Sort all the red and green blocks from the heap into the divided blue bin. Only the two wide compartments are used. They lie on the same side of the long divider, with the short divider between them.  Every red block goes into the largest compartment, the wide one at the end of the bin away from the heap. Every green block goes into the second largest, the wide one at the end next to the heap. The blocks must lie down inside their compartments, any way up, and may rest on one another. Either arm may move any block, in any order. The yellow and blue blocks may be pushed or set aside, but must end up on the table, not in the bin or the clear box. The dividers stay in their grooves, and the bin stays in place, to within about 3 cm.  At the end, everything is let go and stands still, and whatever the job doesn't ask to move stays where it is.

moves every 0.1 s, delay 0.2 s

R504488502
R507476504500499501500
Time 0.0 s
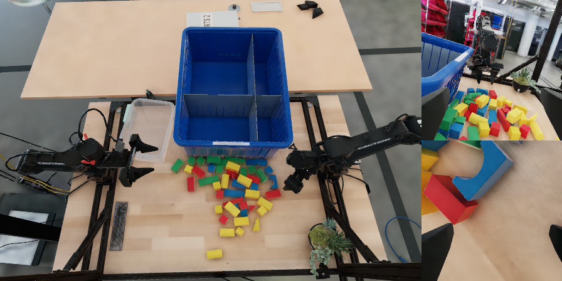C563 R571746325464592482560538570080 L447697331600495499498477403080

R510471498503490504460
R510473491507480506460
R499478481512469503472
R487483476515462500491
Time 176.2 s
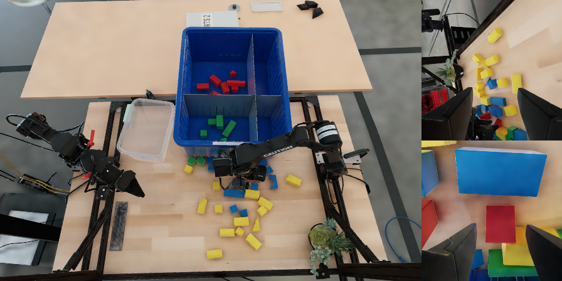C563 R523750337503599517402499522040 L438701301571556458448583522039

R500503500500500500473
R499500500500500500483
R500500500500500500487
R500499500500500500487
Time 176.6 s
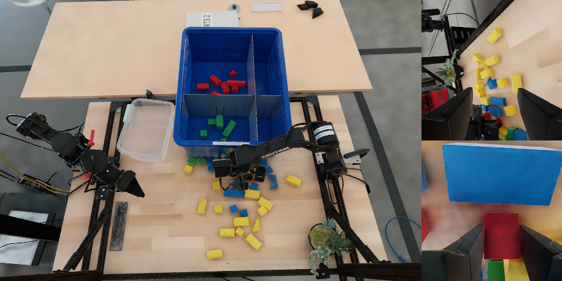C563 R523754338503599517402499521027 L438701301571556458448583522039

R500500500500500500487
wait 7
R500486500
R500472500
R498452496505492501490
R495440492510484502490
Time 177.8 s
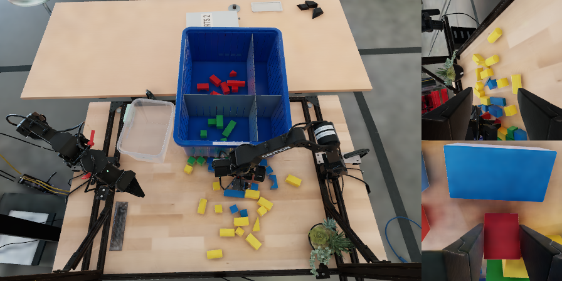C563 R523753337502599517402498521027 L438701301571556458448583522039

R489431490509486508490
R488429491504493512490
R484428498495507519490
R483428503487518523490
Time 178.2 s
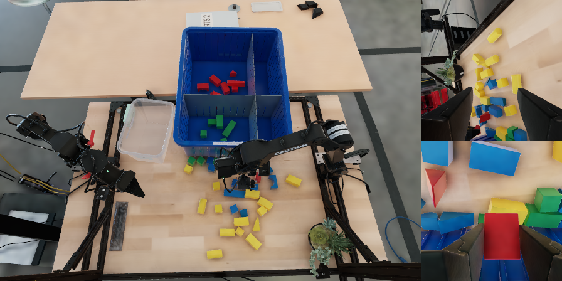C563 R521727334493596526401491505027 L438701301571556458448583522039

R485440515482530523490
R487450523480536521490
R489467534480540516490
R490475539480541513490
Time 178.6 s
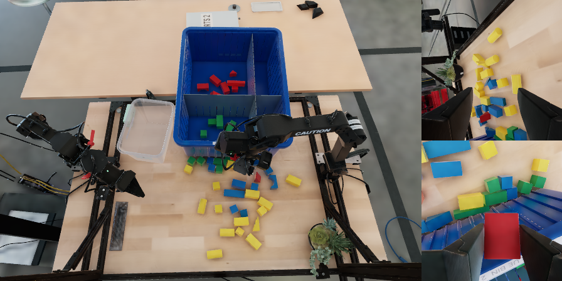C563 R514701337470594514413467537027 L438701301571556458448583522039

R491486542480542511490
R492490544479542510490
R492494546479542510490
R493496547479542509490
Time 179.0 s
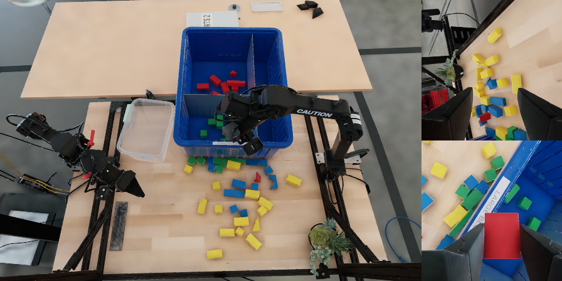C563 R509692353460591510456472586027 L438701301571556458448583522039

R492497547478541510490
R493498548478540511490
R492499551477540511490
R492499553477540512490
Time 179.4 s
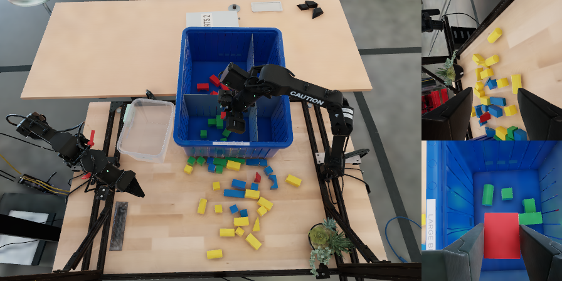C563 R506690373454588508515499599027 L438701301571556458448583522039

R491503560477540513490
R491507565477539513490
R492517562478534511490
R492527556479529508490
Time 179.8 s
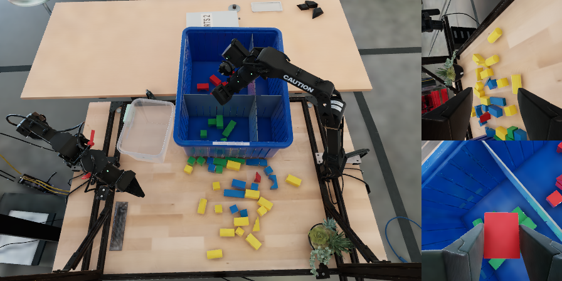C563 R502691396446583510563533570027 L438701301571556458448583522039

R495544543479522502490
R499557532477519498490
R506565517477516493490
R512568507477515489490
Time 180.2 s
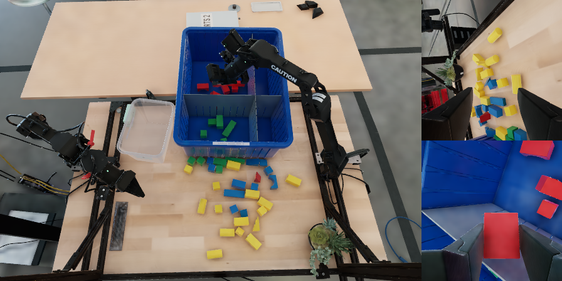C563 R499705416444582508580552529027 L438701301571556458448583522039

R507558500484510490490
R499549497490506492490
R493533498496502496490
R491523498
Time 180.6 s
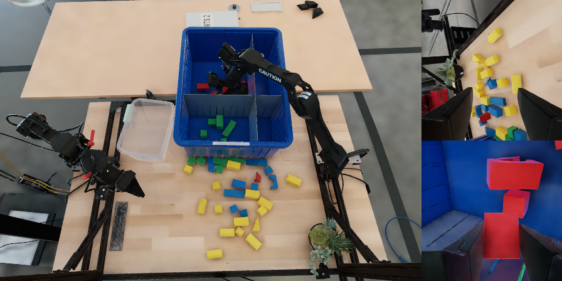C563 R503730419456590494590544500027 L438701301571556458448583522039

R494510500500500500514
R498503499500500500514
R500500500500500500511
hold
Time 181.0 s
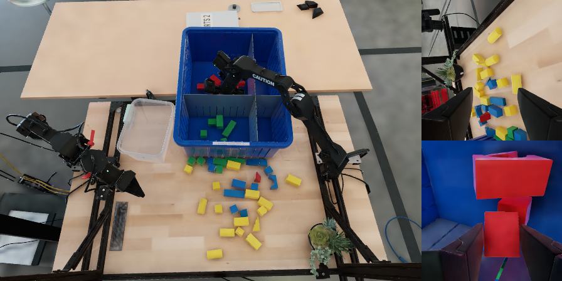C563 R500738418458591493591542499033 L438701301571556458448583522039

hold
hold
hold
hold
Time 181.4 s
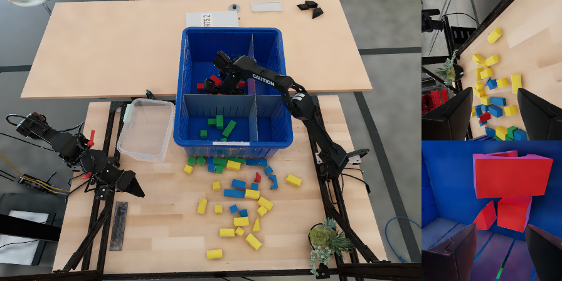C563 R500738418458591493591542499039 L438701301571556458448583522039

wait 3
R506487501
R513475501
R507457503506497505500
R497448502512492509500
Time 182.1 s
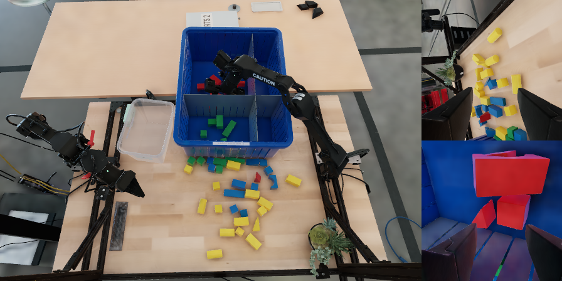C563 R502735418459591493591541498039 L438701301571556458448583522039

R491438496519488510500
R491432490523487510500
R502438477518491506500
R513445469513495503500
